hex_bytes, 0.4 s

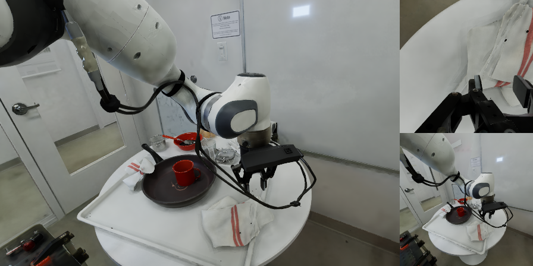R 104 450 500, 0 100 0, -99 0 -15, 45. Camera 584, -6 43 90, 99 15 0

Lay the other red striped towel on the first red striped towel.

6F472E9C07F97FB7E8351
